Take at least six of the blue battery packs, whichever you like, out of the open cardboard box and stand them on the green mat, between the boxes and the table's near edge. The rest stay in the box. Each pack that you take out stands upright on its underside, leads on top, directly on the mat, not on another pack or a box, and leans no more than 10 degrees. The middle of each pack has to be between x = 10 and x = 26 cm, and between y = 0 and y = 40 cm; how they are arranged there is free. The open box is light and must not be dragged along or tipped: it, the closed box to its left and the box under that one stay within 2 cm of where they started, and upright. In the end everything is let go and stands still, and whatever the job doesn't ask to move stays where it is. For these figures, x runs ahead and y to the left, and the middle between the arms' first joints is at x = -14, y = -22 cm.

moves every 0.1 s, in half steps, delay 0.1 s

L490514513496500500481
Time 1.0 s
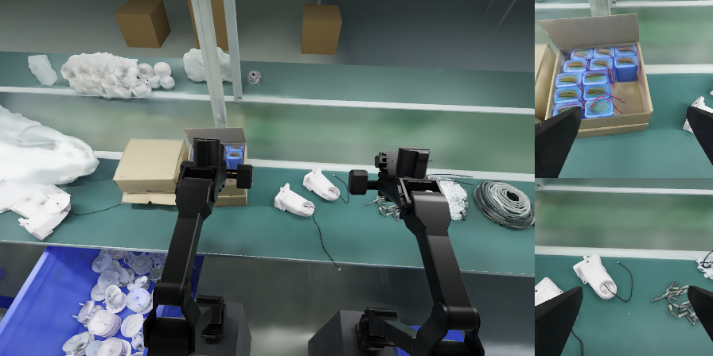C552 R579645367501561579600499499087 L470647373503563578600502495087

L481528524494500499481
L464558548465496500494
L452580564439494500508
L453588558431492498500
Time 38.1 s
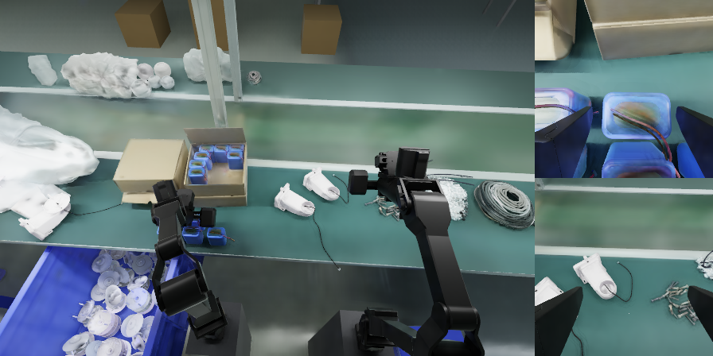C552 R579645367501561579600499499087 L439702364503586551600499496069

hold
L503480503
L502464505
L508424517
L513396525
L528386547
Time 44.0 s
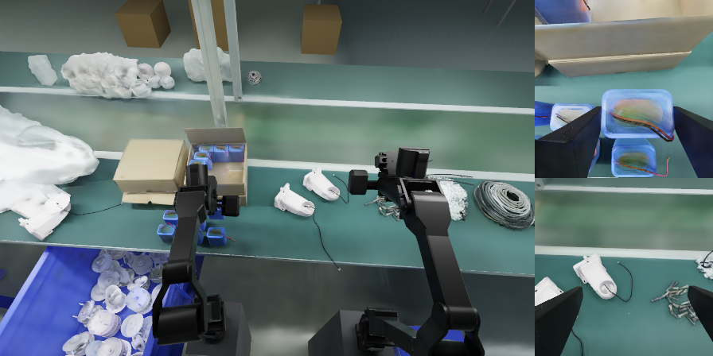C552 R579645367501561579600499499087 L460689363502585552600499498053

L502570501
L503558503
L500534504
L500522504
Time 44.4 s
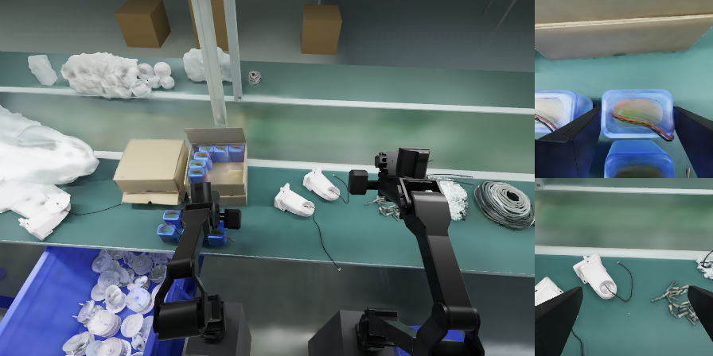C552 R579645367501561579600499499087 L460702362502585552600499498053

L500508504502502501517
L500504504502502501517
L501500503501502498515
hold
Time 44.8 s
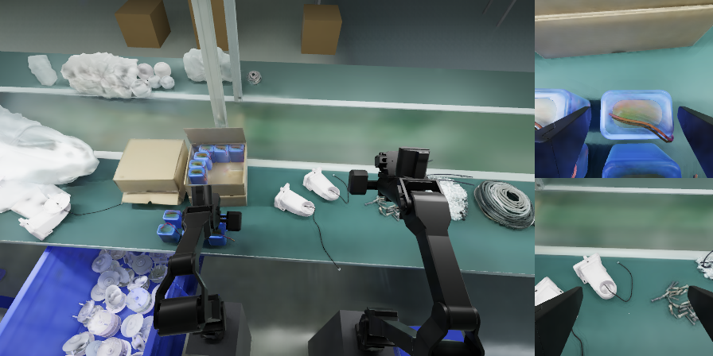C552 R579645367501561579600499499087 L460704362502585553600499497070

hold
L501496503
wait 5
L500478500
L499454502
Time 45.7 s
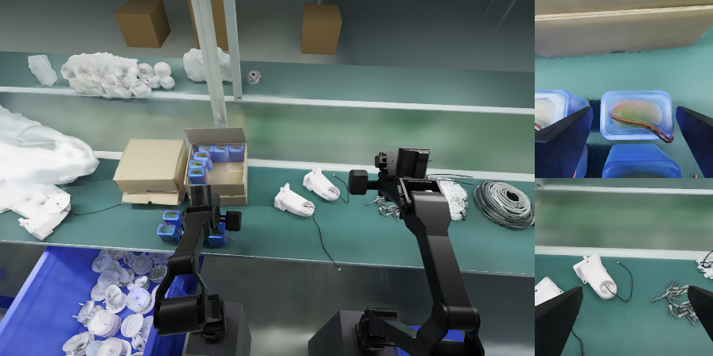C552 R579645367501561579600499499087 L460702362503585553600499497069

L499422502
L500402500
L500410500
L501426498
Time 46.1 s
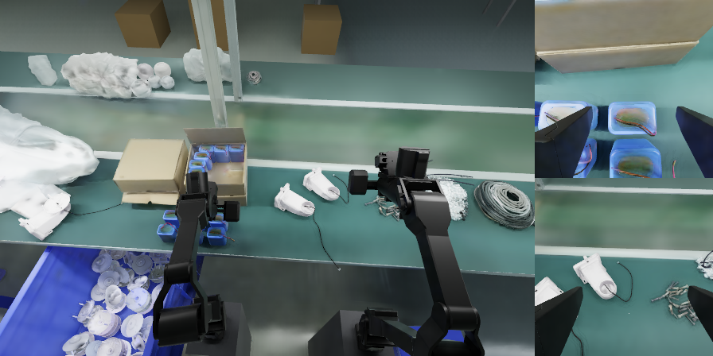C552 R579645367501561579600499499087 L460685363503585553600499496069

L501454498
L500472500
L500488500
L500494500
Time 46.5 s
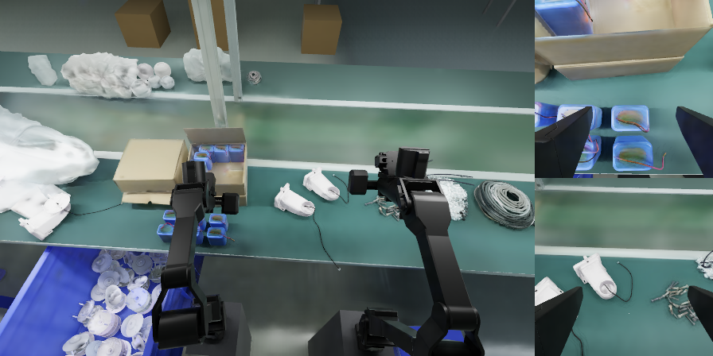C552 R579645367501561579600499499087 L460678363503585553600499496069

hold
hold
hold
hold
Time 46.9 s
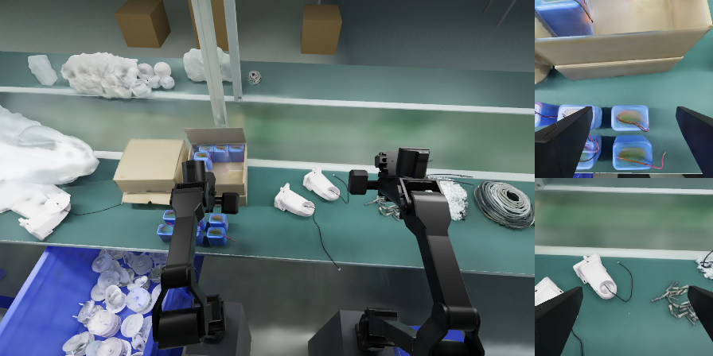C552 R579645367501561579600499499087 L460678363503585553600499496069

hold
hold
hold
hold
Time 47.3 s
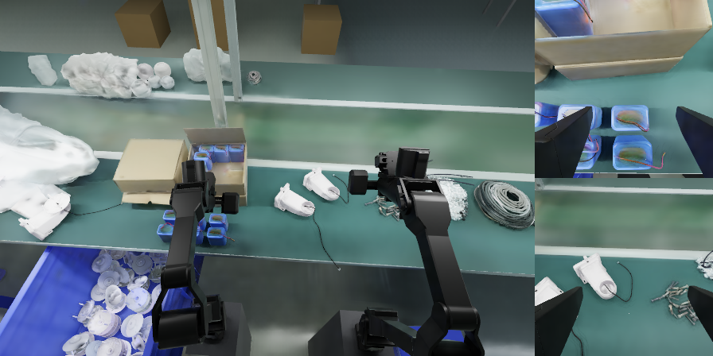C552 R579645367501561579600499499087 L460678363503585553600499496069

hold
hold
hold
hold
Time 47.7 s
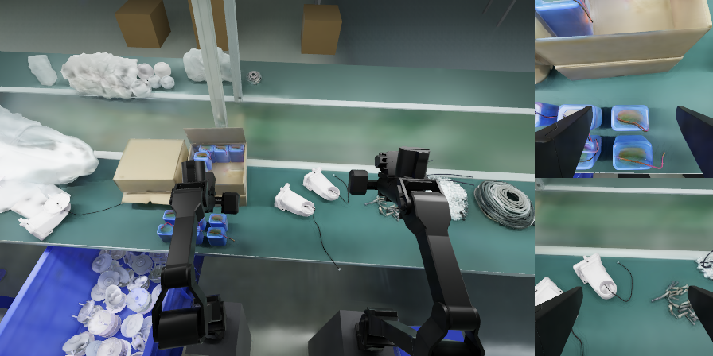C552 R579645367501561579600499499087 L460678363503585553600499496069

done
